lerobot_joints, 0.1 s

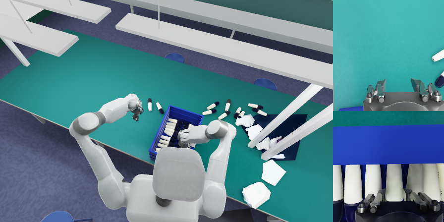R joints 43 77 -125 92 -84 30 9, 426 -117 28, 0 1 -100, -97 25 0, 35. L joints -62 -56 113 -83 144 -13 -53, 587 248 267, 20 1 -98, 95 -25 19, 57. Camera -108 1 1444, 55 3 -83, 9 -100 3
{"right_j1.pos": 43.4, "right_j2.pos": 77.2, "right_j3.pos": -125.3, "right_j4.pos": 92.1, "right_j5.pos": -84.5, "right_j6.pos": 30.1, "right_j7.pos": 8.9, "right_grip.pos": 39, "left_j1.pos": -62.0, "left_j2.pos": -55.9, "left_j3.pos": 113.5, "left_j4.pos": -83.4, "left_j5.pos": 144.3, "left_j6.pos": -12.7, "left_j7.pos": -53.2, "left_grip.pos": 64}

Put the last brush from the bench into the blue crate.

{"right_j1.pos": 43.3, "right_j2.pos": 77.1, "right_j3.pos": -125.2, "right_j4.pos": 91.8, "right_j5.pos": -84.8, "right_j6.pos": 30.2, "right_j7.pos": 9.1, "right_grip.pos": 55, "left_j1.pos": -62.0, "left_j2.pos": -55.9, "left_j3.pos": 113.5, "left_j4.pos": -83.4, "left_j5.pos": 144.3, "left_j6.pos": -12.7, "left_j7.pos": -53.2, "left_grip.pos": 64}
